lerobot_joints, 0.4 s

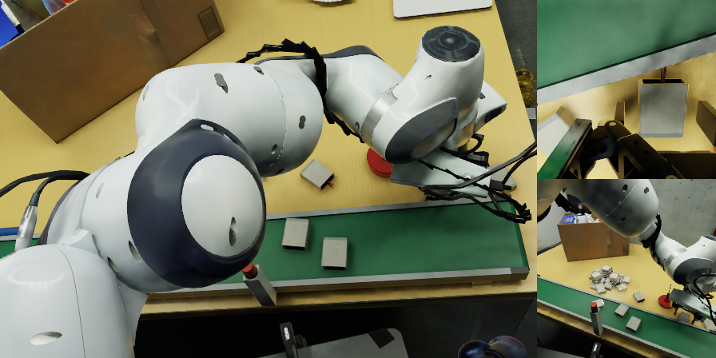R joints -1 66 -37 -85 50 134 -37, 583 -363 13, 0 0 -100, 36 93 0, 68. Camera 109 -225 871, 53 16 -84, -6 -97 -22
{"j1.pos": -1.4, "j2.pos": 66.2, "j3.pos": -37.3, "j4.pos": -84.8, "j5.pos": 50.0, "j6.pos": 133.7, "j7.pos": -36.8, "grip.pos": 77}

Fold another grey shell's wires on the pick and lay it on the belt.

{"j1.pos": -1.2, "j2.pos": 66.2, "j3.pos": -37.3, "j4.pos": -85.0, "j5.pos": 50.0, "j6.pos": 133.9, "j7.pos": -37.0, "grip.pos": 77}
